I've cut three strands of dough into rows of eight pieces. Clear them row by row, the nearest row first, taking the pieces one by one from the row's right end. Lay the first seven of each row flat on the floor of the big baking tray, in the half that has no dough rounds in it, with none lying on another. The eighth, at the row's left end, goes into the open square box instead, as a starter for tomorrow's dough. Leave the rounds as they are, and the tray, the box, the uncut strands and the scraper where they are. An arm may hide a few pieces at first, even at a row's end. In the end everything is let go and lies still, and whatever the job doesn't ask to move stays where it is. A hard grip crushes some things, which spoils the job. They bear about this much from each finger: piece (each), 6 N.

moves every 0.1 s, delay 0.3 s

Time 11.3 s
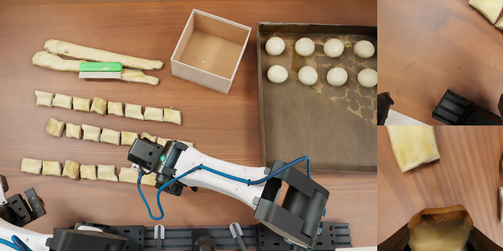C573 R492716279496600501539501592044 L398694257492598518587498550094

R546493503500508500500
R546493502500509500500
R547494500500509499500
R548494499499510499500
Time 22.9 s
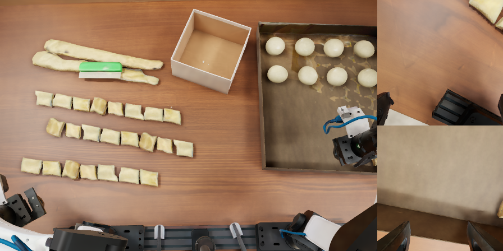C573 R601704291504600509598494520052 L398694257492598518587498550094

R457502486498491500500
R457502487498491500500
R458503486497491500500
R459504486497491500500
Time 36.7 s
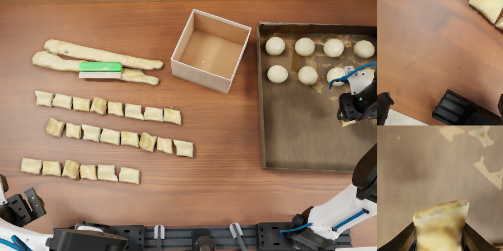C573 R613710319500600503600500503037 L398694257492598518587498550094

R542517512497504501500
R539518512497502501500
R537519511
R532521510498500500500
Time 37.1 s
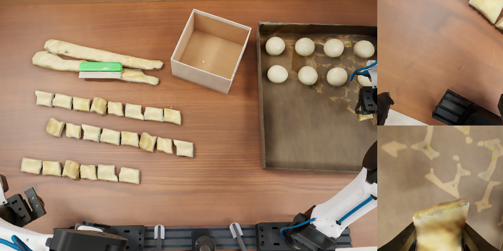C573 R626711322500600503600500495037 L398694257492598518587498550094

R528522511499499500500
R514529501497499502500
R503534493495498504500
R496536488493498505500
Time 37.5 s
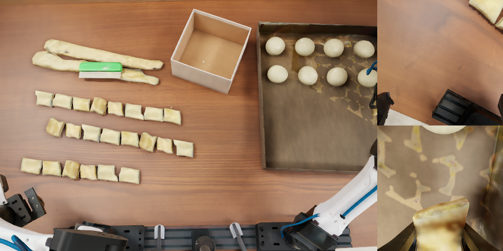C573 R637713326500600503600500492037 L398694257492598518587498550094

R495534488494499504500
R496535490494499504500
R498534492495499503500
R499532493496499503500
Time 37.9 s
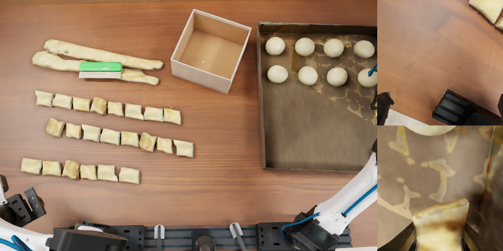C573 R638717326499600502600501493037 L398694257492598518587498550094

R498531492495499503500
R501522496497499502500
R504514501499499500500
R504513501
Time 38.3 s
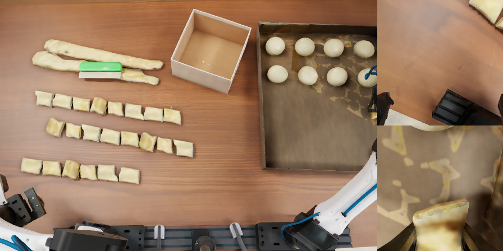C573 R638720325499600501600501493037 L398694257492598518587498550094

R503514500
R503514500
R503514500
R503514500
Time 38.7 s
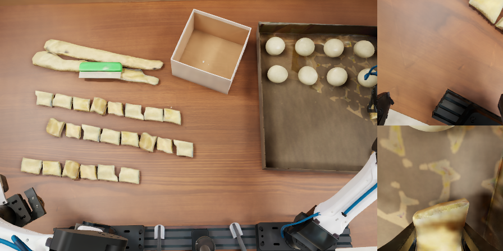C573 R638721326499600502600501493037 L398694257492598518587498550094

R503514500
R502513499
R502509499
R502503500
R503500500
R502499501
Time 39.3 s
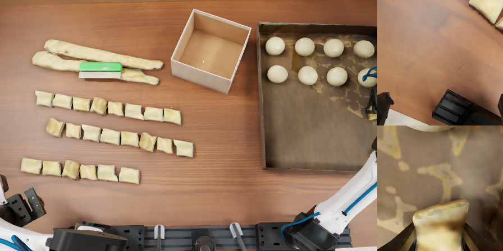C573 R638724326498600500600502494037 L398694257492598518587498550094

R502499500
hold
hold
hold
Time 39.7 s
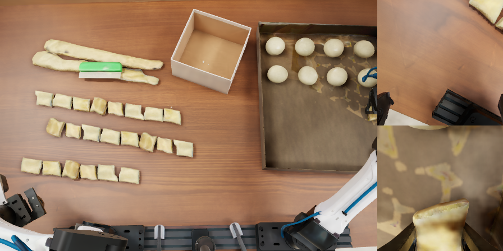C573 R639724326498600500600502494037 L398694257492598518587498550094

R500500500500501500509
R500500500500501500509
R501494501501501499505
R501488502502501499500
R501480502503501498500
R501471502504500497500
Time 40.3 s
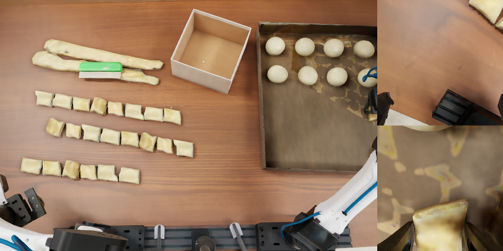C573 R639724326498600501600502494045 L398694257492598518587498550094

R501463501505500496500
R501453502507501495500
R497453501506500495500
R493459499504500496500
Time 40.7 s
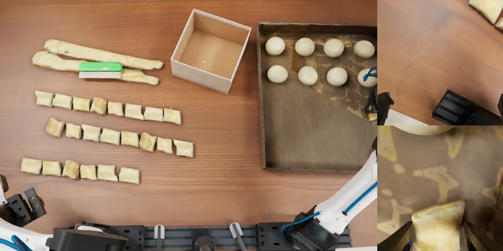C573 R639723326499600501600501494045 L398694257492598518587498550094

R484470496503500498500
R476477494
R464483489501498500500
R455487489500496500500
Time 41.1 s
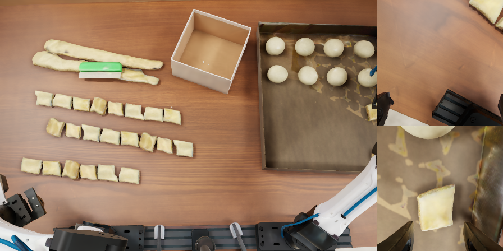C573 R640714326503600506600498494045 L398694257492598518587498550094

R451489489500495500500
R451490488500494500500
R451490486501494500500
R451491485501493500500
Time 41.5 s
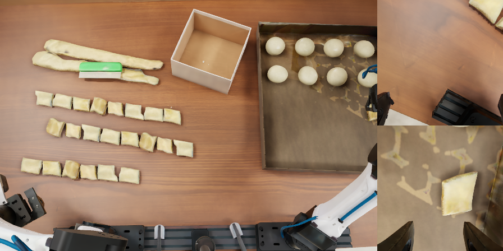C573 R631710323503600506600498497045 L398694257492598518587498550094

R451491485500493500500
R452492485500492500500
R452494485500492500500
R452494484500492500500
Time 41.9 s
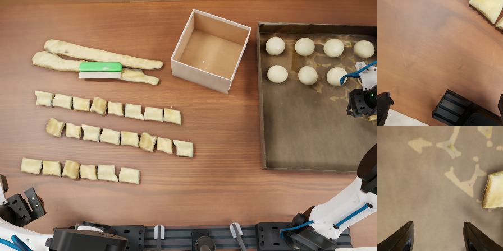C573 R616709321502600506600498506045 L398694257492598518587498550094

R452494484500491501500
R453495484500491500500
R454495483500491500500
R454496482500490500500
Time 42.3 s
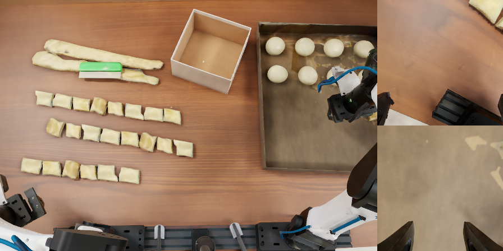C573 R602708318501600505598498517045 L398694257492598518587498550094

R454496482500490501500
R455497482499490501500
R454497481499490501500
R454498479499490500500
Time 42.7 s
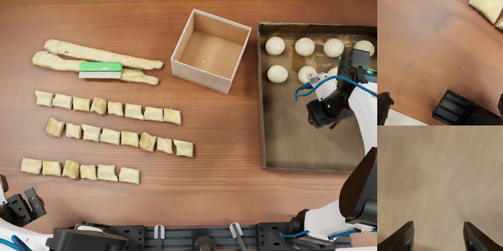C573 R588706315500600506595498530045 L398694257492598518587498550094

R465499480499493500500
R466499480498493500500
R464499478497492500500
R458499478498490500500
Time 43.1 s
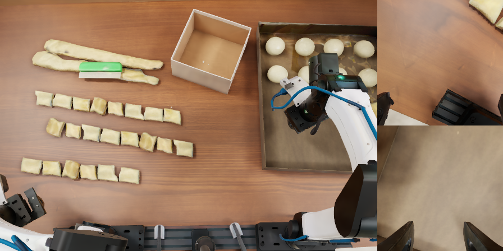C573 R573705313499600506590498543045 L398694257492598518587498550094

R458499476498489500500
R458499475497489500500
R460500475497490500500
R460501476497490500500
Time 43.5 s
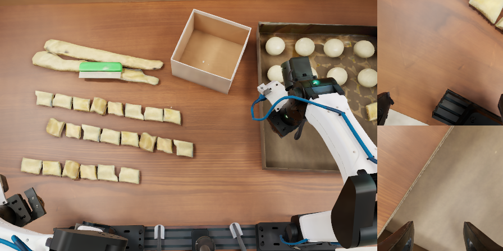C573 R561705311499600506584497554045 L398694257492598518587498550094

R460501477498490500500
R461501478498490500500
R461503479497490499500
R461505481497490499500
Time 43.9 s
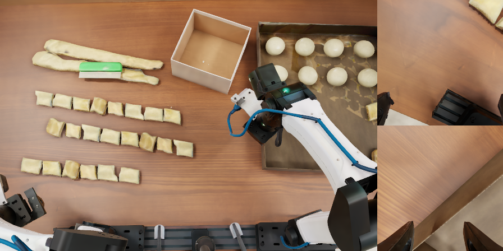C573 R546705307498600505575498566045 L398694257492598518587498550094

R460506483498490499500
R460505484498490500500
R459505485498490500500
R469503489499493500500
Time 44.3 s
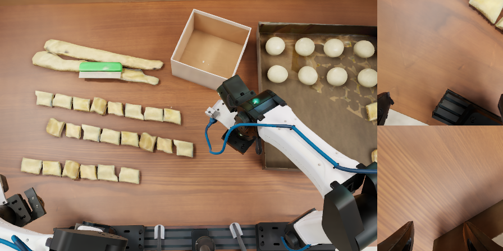C573 R532706302498600503564499576045 L398694257492598518587498550094

R469504489499494500500
R466503489500493500500
R459505487500491500500
R458506486499490500500
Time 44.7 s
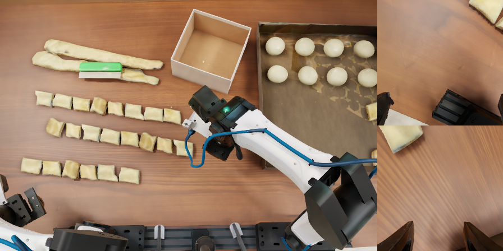C573 R521708298499600501555500584045 L398694257492598518587498550094

R458506486499491500516
R459505486499491500516
R459505485499491500508
R460505484499492500500
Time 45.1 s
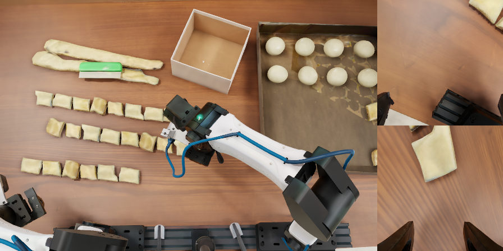C573 R507710296499600500545500589050 L398694257492598518587498550094

R460506484499492499500
R462506483498492499500
R462506483498493499500
R462506482498493498500
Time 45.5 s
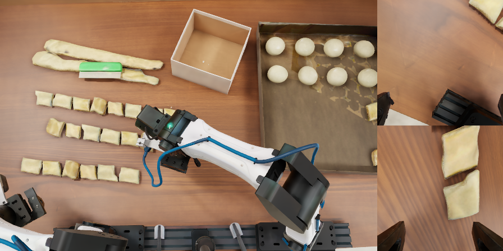C573 R491712293497600501533500594061 L398694257492598518587498550094

R461506482499493499500
R461507481499494499500
R477505485499497498500
R479505487499498498500
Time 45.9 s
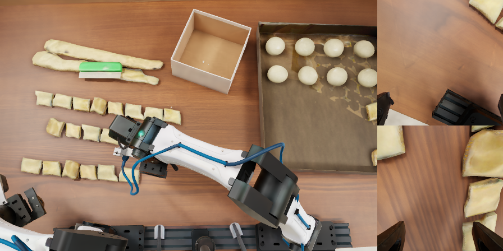C573 R478714291498600501525500597061 L398694257492598518587498550094

R480504488498498498500
R477504488
R481506486
R485505486
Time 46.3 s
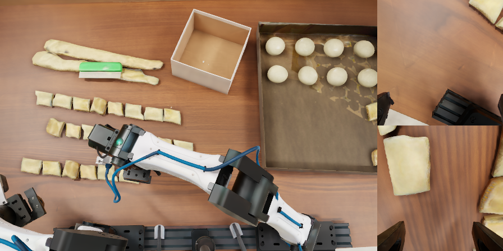C573 R468716288498600500520500598061 L398694257492598518587498550094

R489504487
R491503488
R493503489
R493504489
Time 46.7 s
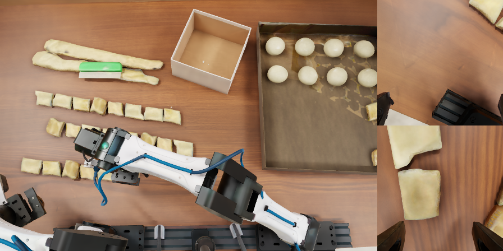C573 R461717287498600500518500598061 L398694257492598518587498550094

R494504489
R494504488
R496504489
R499503490
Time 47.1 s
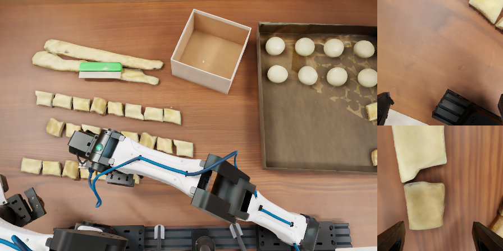C573 R458718286498600500519500598061 L398694257492598518587498550094

R501502490
R502502490
R501502491
R501502490
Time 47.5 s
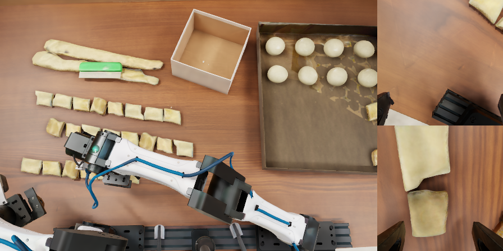C573 R456719286497600500519500598061 L398694257492598518587498550094

R500502492
R501501495
R501501497
hold
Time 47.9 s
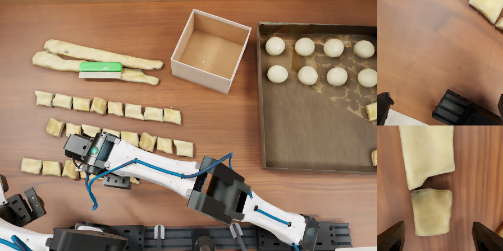C573 R457719284499600500519500598061 L398694257492598518587498550094

hold
R505510497499500499500
R508519495499500497500
R509524494499500497500
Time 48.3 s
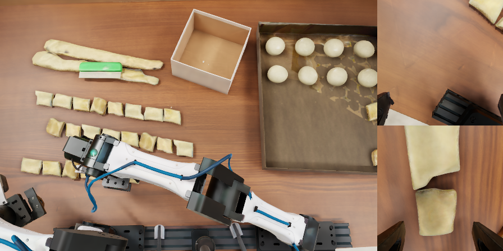C573 R456719283499600499519501598061 L398694257492598518587498550094

R505522496
R504519497500500499495
R505516497499500498495
R502509499500500499495
